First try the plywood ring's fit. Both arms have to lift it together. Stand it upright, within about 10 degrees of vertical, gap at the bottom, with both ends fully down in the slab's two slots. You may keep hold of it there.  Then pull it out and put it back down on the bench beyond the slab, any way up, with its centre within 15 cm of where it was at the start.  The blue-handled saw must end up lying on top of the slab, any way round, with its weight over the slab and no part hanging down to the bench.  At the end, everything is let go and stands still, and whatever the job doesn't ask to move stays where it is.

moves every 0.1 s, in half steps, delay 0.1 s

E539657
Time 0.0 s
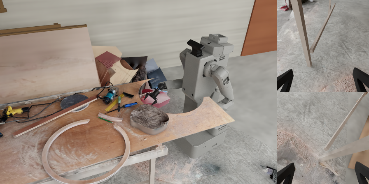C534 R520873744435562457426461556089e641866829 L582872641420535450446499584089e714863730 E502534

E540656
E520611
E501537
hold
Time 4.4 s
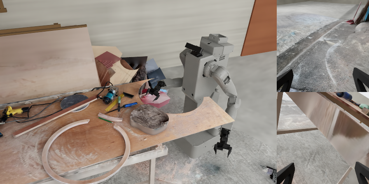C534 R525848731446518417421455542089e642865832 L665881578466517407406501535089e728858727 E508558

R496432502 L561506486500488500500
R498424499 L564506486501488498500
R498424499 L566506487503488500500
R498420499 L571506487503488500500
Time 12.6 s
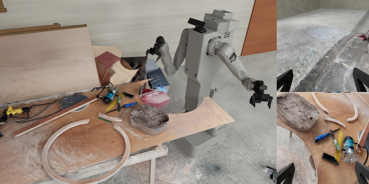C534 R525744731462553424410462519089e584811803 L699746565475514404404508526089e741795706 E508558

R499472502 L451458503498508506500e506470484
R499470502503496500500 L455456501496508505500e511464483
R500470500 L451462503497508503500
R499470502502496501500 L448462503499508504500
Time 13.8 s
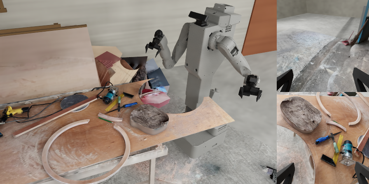C534 R525732731468556423408462511089e579797809 L677732566461510408408501539089e741782699 E508558

R500494500 L500496500
R501494498
R501496498
R500496500
R500496500
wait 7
R498496499e499496502
R496496492500498503500e496496502
R492494485499496504500e490494502
R487494478497494503500e486492504
R485494472496494505500e482490506
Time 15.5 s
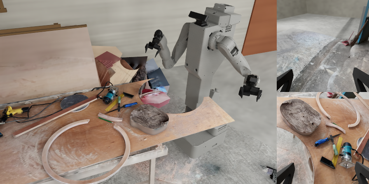C534 R524731729468554422408462511089e578796809 L677731566461509408408501539089e741782699 E508558

R480492465496492507500e478488508
R479492459496490507500e474484507
R473490454495492506500e468482507
R473490448492492506500e467480509
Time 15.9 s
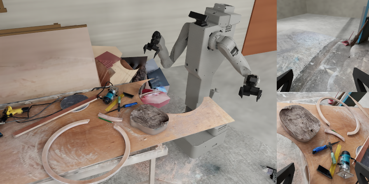C534 R520729721471549418409459507089e573794810 L677731566461509408408501539089e741782699 E508558

R471490444491492505500e465478510
R469492443489492504500e463476510
R466490440487492503500e460474511
R464492441487496500500e458472512
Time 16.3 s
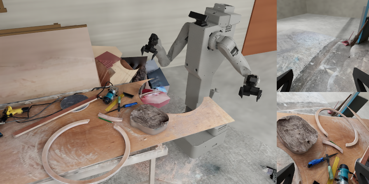C534 R515727707476539411410457506089e566790811 L677731566461509408408501539089e741782699 E508558

R459496443487498497500e458470512
R455498444487500494500e457468514
R450502448486504491500e457468514
R443506452486508491500e459466515
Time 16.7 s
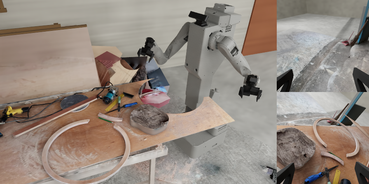C534 R508727696478531408408462509089e559786813 L677731566461509408408501539089e741782699 E508558

R438510459488512490500e460466516
R432518466489516485500e460464516
R424524473491518482500e462462518
R416530482493522481500e462462518
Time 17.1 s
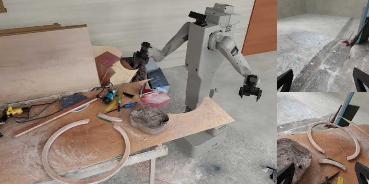C534 R497730686472525407406473521089e552780815 L677731566461509408408501539089e741782699 E508558

R410536492494526482500e465462520
R408542504497530482500e468464520
R408550514498532480500e470464520
R407554524501532480500e472464521
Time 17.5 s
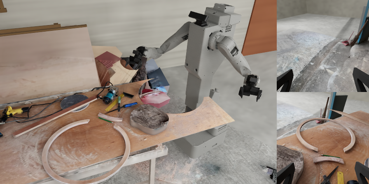C534 R480739684459526413409489540089e546774818 L677731566461509408408501539089e741782699 E508558

R408556532504534480500e473464519
R408556541505536481500e475466518
R416554547504534483500e479468519
R424554554506532484500e482470519
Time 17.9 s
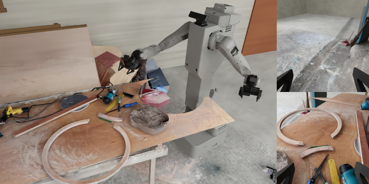C534 R463752689444536425420501560089e541768821 L677731566461509408408501539089e741782699 E508558

R428554557507530485500e485472518
R437548557509528486500e484474516
R447540554507526488500e487476513
R457532548508522491500e490480512
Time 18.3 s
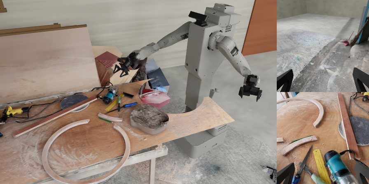C534 R449765700434548442436507577089e538763824 L677731566461509408408501539089e741782699 E508558

R465526541505518494500e492484509
R474518531504514495500e494486508
R485510521503508497500e496490505
R491500511e497494503
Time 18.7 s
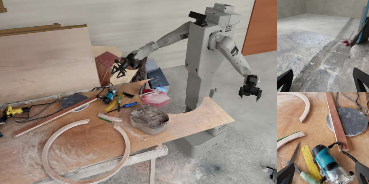C534 R445769706431552449444506583089e536761825 L677731566461509408408501539089e741782699 E508558

R495498506
R496498505
R496498505
R496498505
R497498503
hold
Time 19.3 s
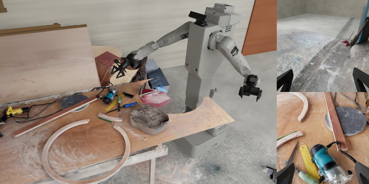C534 R444770707431552450445506583089e536761825 L677731566461509408408501539089e741782699 E508558

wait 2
B505499504
B509498509
B514497511
B517496514
B519495514
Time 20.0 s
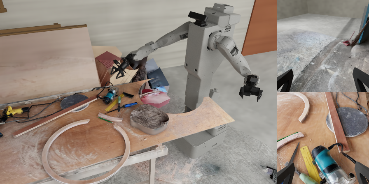C534 R443770703432552449444506582089e533761823 L678731566463509408407501538089e740782700 E508558

B519494514
B519494514
B519494514
B519495513
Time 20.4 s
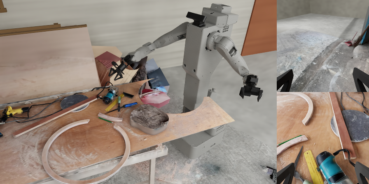C534 R439770696433552447441506581089e527761818 L679731565465509407406501535089e737782701 E508558

B519495513
B519495513
B519495514
B519494514
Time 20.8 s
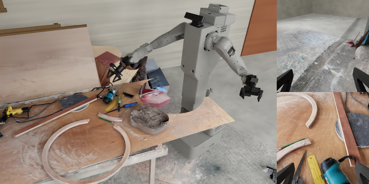C534 R436770687435552445439506579089e519761812 L679731564468509406405501532089e734782702 E508558

B519494514
B520494514
B520495514
B520495514
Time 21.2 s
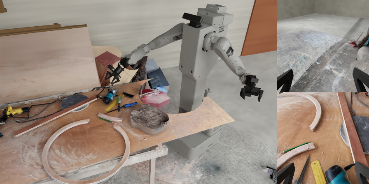C534 R434770680436552443437506577089e514761808 L680731564471509405404501529089e731782703 E508558

B519495513
B519494513
B519494513
B519494514
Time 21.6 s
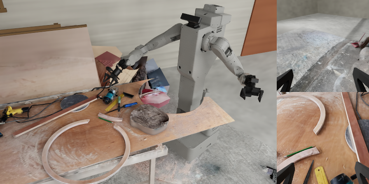C534 R431770672438552442434506575089e507761802 L681731563473509404404501527089e727782703 E508558

B519495514
B519495514
B519495514
B519494513
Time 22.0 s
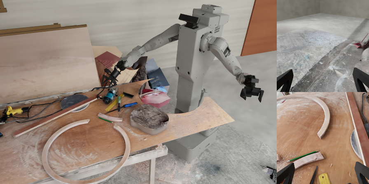C534 R428770663440552440432506573089e500761795 L682731562477509403403501523089e723782704 E508558

B519494513
B519494514
B519494514
B519495514
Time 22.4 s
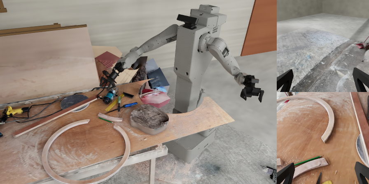C534 R426770655442552438430506571089e494761789 L682731562480509403402501521089e720782704 E508558

B519495514
B519495513
B519495513
B519494514
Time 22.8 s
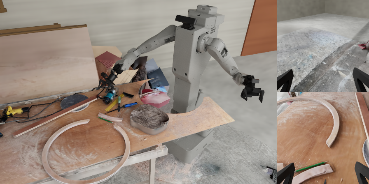C534 R425770648443552436428506569089e489761784 L683731561482509402402501518089e717782705 E508558

B519494514
B519494514
B519494514
B519495513
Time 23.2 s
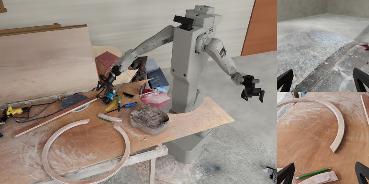C534 R423770640445552435426506567089e484761778 L684731560485509402401501515089e714782705 E508558

B519495513
B519495514
B519495514
B519495514
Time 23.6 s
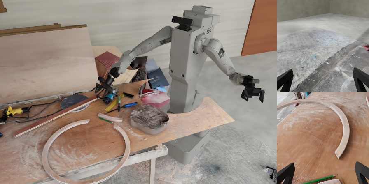C534 R421770631447552433424506565089e478761771 L684731560488509401401501512089e710782705 E508558

B519495514
B519495513
B519495513
B519496514
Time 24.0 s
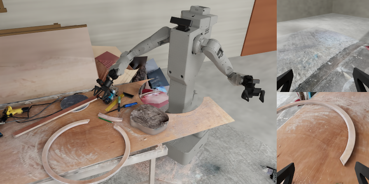C534 R420770624449552432422506563089e473761765 L685731560491509401400501510089e707782706 E508558

B519496514
B519496514
B519496514
B519496513
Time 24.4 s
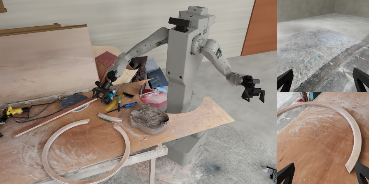C534 R419770616451552430420506560089e468761758 L686731559494509401400501507089e703782706 E508558

B520496513
B520497514
B520497514
B520497514
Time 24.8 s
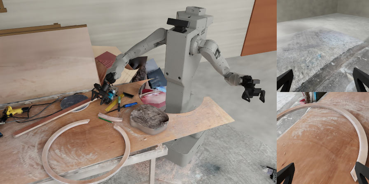C534 R419770606453552429419506558089e462761751 L687731559497509400400501503089e699782706 E508558

B519496514
B519496514
B519496513
B519496513
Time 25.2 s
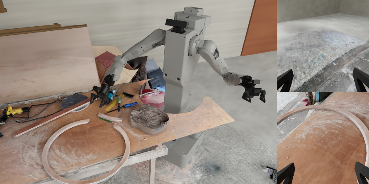C534 R418770599455552427417506556089e458761744 L688731558499509400400501501089e696782706 E508558

B520496513
B520496514
B520496514
B520496514
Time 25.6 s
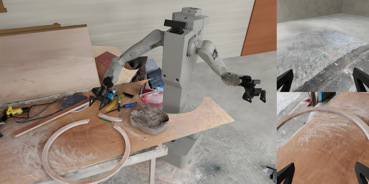C534 R418770591457552426416506553089e454761737 L688731558502509400400501498089e693782706 E508558

B519497514
B519497513
B519497513
B520496514
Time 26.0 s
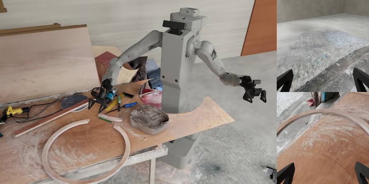C534 R418770583459552425414506551089e450761730 L689731558505509401400501495089e689782705 E508558

B520496514
B520496514
B520496514
B519496513
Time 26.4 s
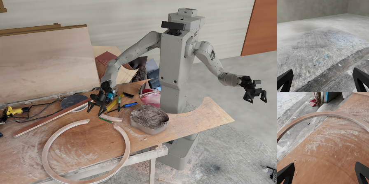C534 R418770574462552424413506548089e446761722 L690731557508509401400501492089e686782705 E508558

B519496513
B519496514
B520496514
B520496514
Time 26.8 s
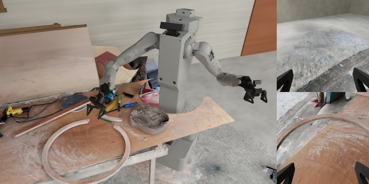C534 R419770565464552423411506545089e441761714 L691731557511509401401501489089e682782704 E508558

B515497509
B510498505
B505500502
hold
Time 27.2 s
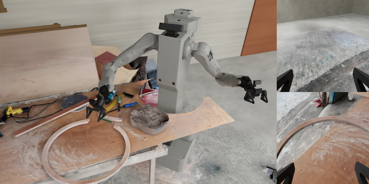C534 R419770560466552422410506544089e439761709 L692731557513509401401501487089e680782704 E508558

hold
hold
hold
R494502506502502499483 L475506496503498503483
R488506513503504497483 L451514492508498506483
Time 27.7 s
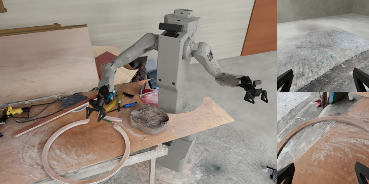C534 R419770560466552422410506544085e439761709 L692732556514510401401501486085e679783703 E508558

R485512516505504496492 L428518489512502509492
R480514520508504497500 L428514489511502507500e503500480
R478518523508504497500 L431516491511500507500e510494481
R484512516e488484513 L453508493507504502500
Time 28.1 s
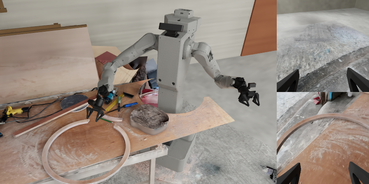C534 R417771562465555424411507546071e438760710 L679736554514518403401496485071e677786699 E508558

R486512515506502498500e486482514 L455506493505502502500
R479510518506504498500 L446516492510498505500
R476506517506504498500 L424520489512502509500e516492469
R483504512 L449500493505504507500e542472487
